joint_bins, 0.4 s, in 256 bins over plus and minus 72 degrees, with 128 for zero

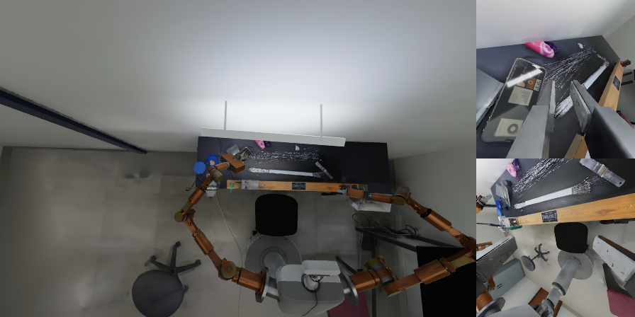R joints 91 37 -48 -100 136 51 52, 454 -281 289, 12 54 -83, -12 -83 -55, 84. L joints -12 32 -34 -83 -103 48 0, 665 330 142, 37 -72 -58, -58 -67 46, 14. Camera 456 387 1507, 15 -1 -99, 3 -100 2

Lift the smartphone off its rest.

128 128 128 128 128 128 128 252 133 118 136 114 156 120 137 216
